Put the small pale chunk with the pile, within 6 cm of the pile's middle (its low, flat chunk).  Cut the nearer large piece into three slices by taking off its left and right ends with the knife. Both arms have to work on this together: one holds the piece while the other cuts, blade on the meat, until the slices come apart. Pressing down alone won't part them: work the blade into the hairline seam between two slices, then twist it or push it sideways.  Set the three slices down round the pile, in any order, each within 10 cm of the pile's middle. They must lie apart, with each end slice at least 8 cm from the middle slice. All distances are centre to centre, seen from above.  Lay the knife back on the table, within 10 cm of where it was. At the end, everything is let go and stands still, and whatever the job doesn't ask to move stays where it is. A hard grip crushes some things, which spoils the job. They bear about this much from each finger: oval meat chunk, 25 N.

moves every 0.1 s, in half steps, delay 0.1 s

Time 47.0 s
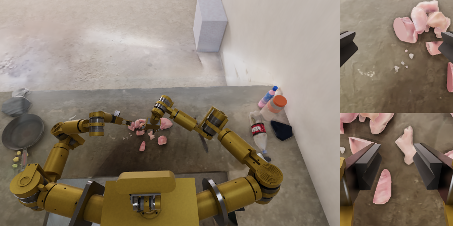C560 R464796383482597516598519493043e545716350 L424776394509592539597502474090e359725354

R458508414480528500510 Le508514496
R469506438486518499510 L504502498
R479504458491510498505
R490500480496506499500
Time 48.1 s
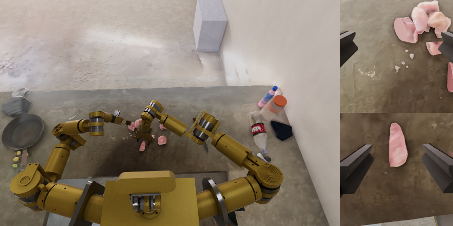C560 R456798367485599505594515471059e534713342 L423776394509592539597502475090e360726353

R491550475500500500494
R488566476499500502495
R491560483
R495548494
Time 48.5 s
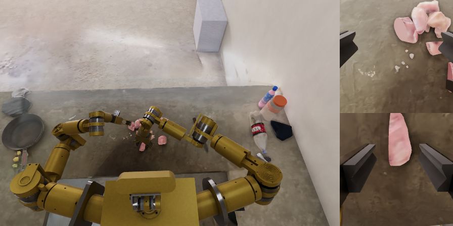C560 R453807363484599505594517470052e533718339 L424776394509592539597502475090e360726353

R498526496500500500489
R498512496500500500494
R500504500500500500489
R501500498500500500489
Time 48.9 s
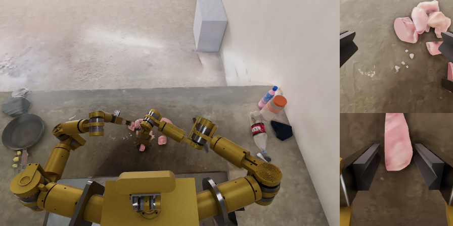C560 R453813363484599505594517470041e533720338 L423776394509592539597502475090e360726353

R500500500500500500489
R500500500500500500489
R500500500500500500489
R500500500500500500489
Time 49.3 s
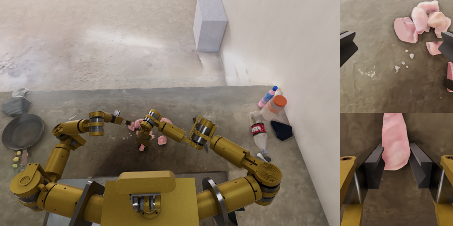C560 R453813363484599505594517470027e533720338 L423776394509592539597502475090e360726353

R500500500500500500489
R500500500500500500489
R503484500500500500489
R506468499500500500489
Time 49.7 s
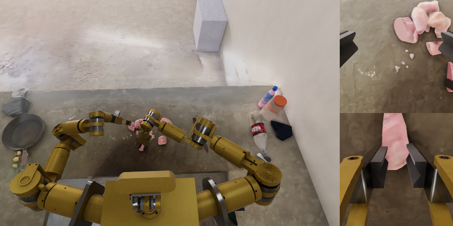C560 R453812362484599505594516470021e533720339 L423776394509592539597502475090e360726353

R514442511503496500494
R523424523506492502494
R541446562517474508494
R558476595524460511504
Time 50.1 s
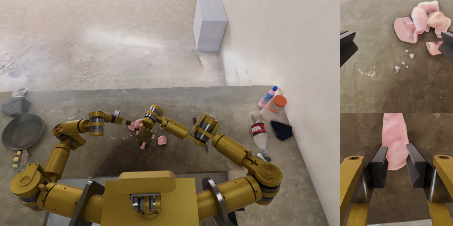C560 R456800365482598507596519478020e539719344 L423776394509592539597502475090e360726353

R563494612527458511500
R563504617527458511500
R549508619525460510500
R537510622525462510500
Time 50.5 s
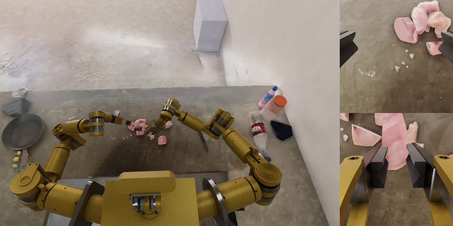C560 R466797387469593519595528516020e559725355 L423776394509592539597502475090e360726353

R522510606518470509500
R513510591514478505500
R508508562509486505500
R503504538505490504500
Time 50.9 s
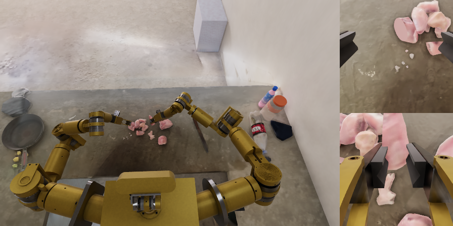C560 R470799407460588523586529541021e569727359 L423776394509592539597502475090e360726353

R504502521
R502502507
hold
hold
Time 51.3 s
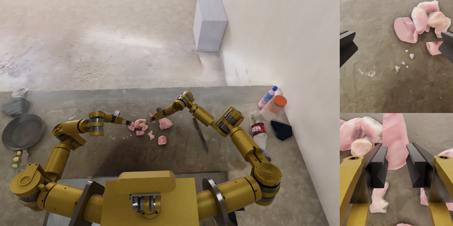C560 R470800411458588523585529545021e570727359 L423776394509592539597502475090e360726353

R500512500
R500524500
R501536498
R501544498
R501540496
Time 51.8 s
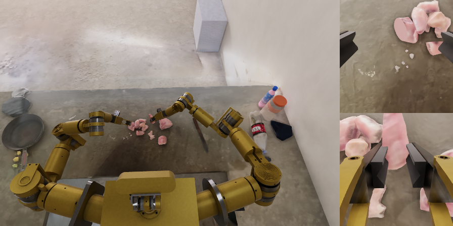C560 R470805411457587523585530545021e570729358 L423776394509592539597502475090e360726353

R502532494
R501518498500502500521
R500510500500502500521
R498504499500500500515
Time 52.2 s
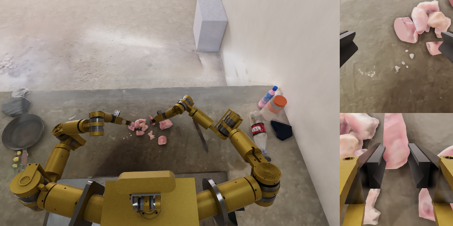C560 R470810411457587524585530544032e570731357 L423776394509592539597502475090e360726353

hold
R505490496
R512476494
R525454491
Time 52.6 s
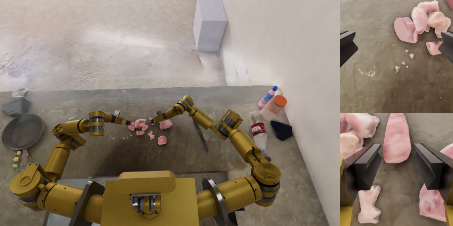C560 R471809410457588523585530544040e571731357 L423776394509592539597502475090e360726353

R533436487
R539434489503500500521
R540436491503500500521
R536444493501500498533
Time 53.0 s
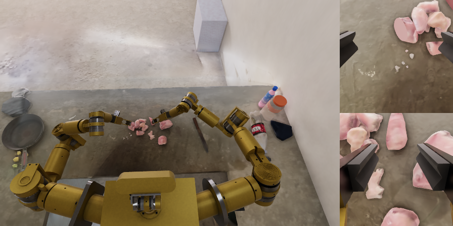C560 R477797406458588523585530544053e579729360 L423776394509592539597502475090e360726353

R534452496501500498522
R525462497502500501524
R520472497502500501513e518498503
R511486499500500500508
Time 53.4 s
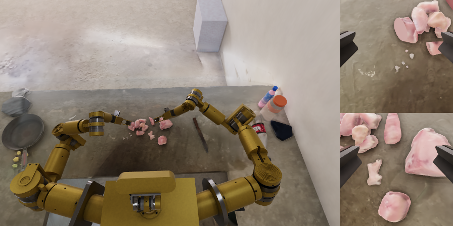C560 R483788404458588523585529544086e584725362 L423776394509592539597502475090e360726353

R502496501
hold
hold
hold
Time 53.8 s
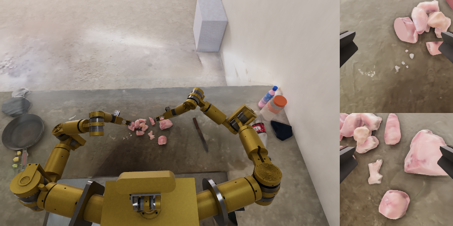C560 R484787404458588523585529544090e585725363 L423776394509592539597502475090e360726353

hold
hold
hold
hold
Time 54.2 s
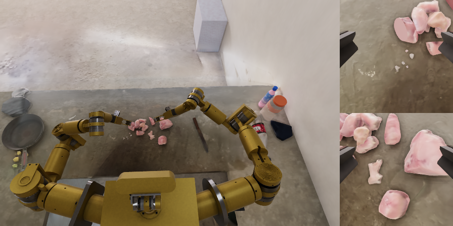C560 R484787404458588523585529544090e585725363 L423776394509592539597502475090e360726353

hold
hold
hold
hold
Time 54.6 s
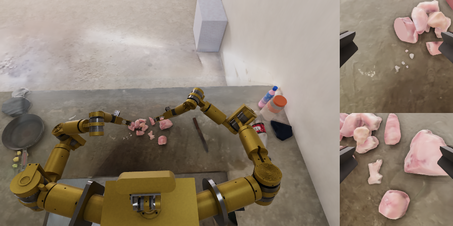C560 R484787404458588523585529544090e585725363 L423776394509592539597502475090e360726353

hold
hold
hold
hold
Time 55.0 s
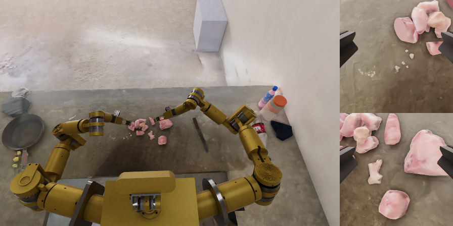C560 R484787404458588523585529544090e585725363 L423776394509592539597502475090e360726353

done
